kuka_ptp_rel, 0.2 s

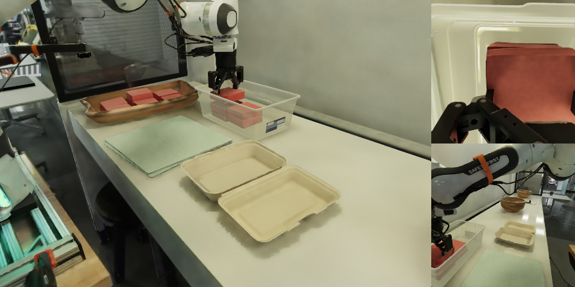R joints -22 61 42 -73 -42 118 119, 737 76 79, -1 1 -100, 100 -9 -1, 78. Camera 25 -689 409, 58 68 -45, 75 -66 -5

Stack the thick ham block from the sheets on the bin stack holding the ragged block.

PTP_REL {A1 -0.18, A2 -0.01, A3 0.14, A4 -0.19, A5 0.02, A6 0.08, A7 -0.02}
GRIP(37.5)
